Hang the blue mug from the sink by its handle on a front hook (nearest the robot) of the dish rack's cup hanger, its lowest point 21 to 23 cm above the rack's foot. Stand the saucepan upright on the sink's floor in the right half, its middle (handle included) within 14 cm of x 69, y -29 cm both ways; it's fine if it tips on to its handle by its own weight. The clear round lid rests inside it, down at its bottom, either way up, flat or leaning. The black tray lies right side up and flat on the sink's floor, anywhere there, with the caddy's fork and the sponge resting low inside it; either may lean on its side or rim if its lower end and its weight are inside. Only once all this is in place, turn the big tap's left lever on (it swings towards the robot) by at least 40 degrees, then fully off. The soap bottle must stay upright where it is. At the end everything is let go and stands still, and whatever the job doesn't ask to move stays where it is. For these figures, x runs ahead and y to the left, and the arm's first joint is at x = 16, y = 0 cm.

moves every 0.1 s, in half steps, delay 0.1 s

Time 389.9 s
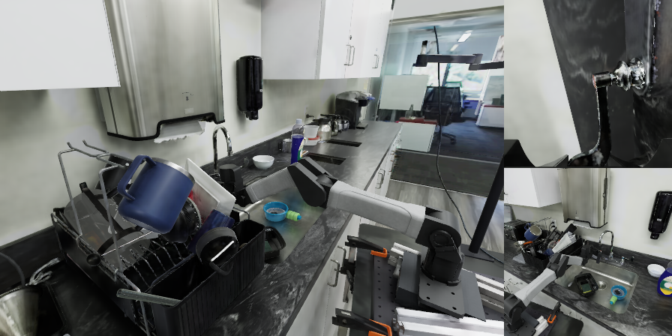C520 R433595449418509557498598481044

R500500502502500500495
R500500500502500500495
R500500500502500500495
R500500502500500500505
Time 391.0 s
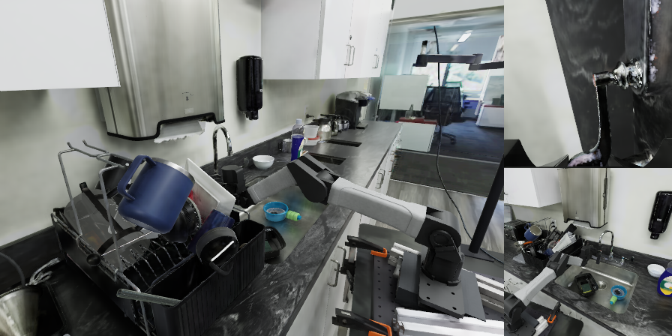C520 R436595448418507556496598482044

R548502490498482496500
R550500493498480496500
R552500497498482496500
R552500503498482496500
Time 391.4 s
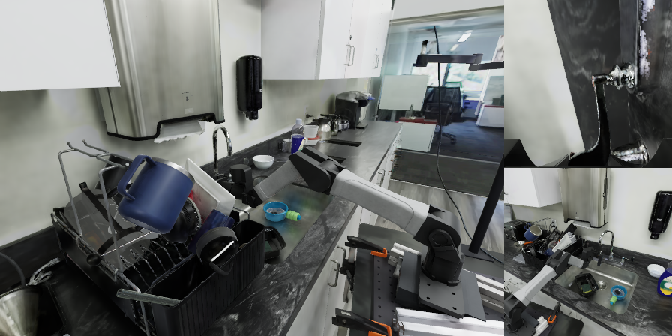C520 R442595447414507550497598482043

R552500507500482496500
R546500508500484496500
R543500510500488496500
R532500508502492496500
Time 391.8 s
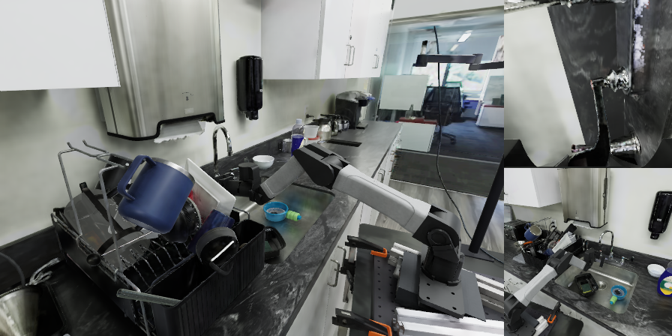C520 R448595447410508543499598480043

R526500505
R520498503
R520500503
R518498503
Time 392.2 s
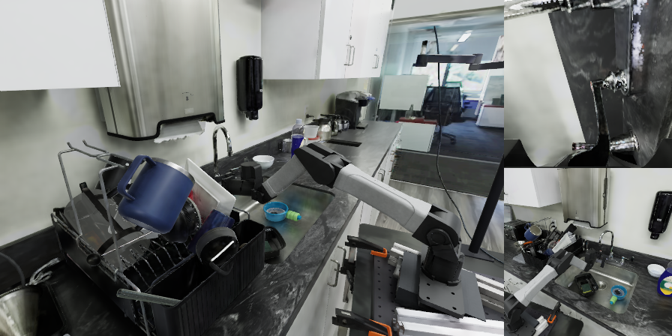C520 R449595448409508541499598480043

R518498503
R512498501
R506498498
R502498496
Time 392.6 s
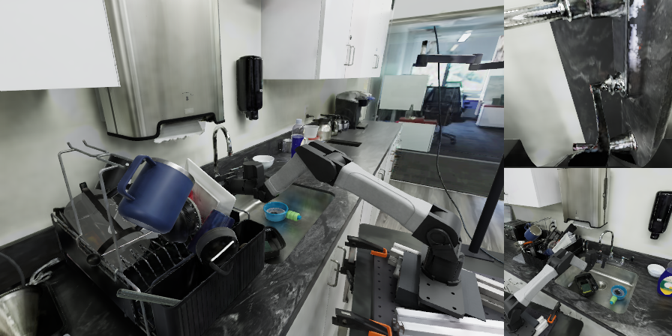C520 R451595449410509542500598479043

R500500494
R498498494
R498498494
R498498494
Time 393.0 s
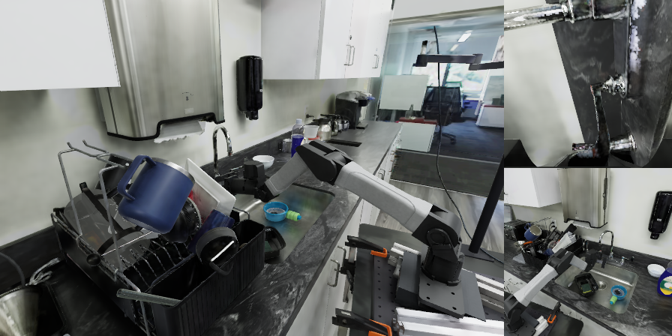C520 R452595449410509542501598480043

R498500496
R498500496
R498500496
R498500496
R498500496
R487498491500502502500
R475500487498506502500
R463500488498510502500
R449500487500516502500
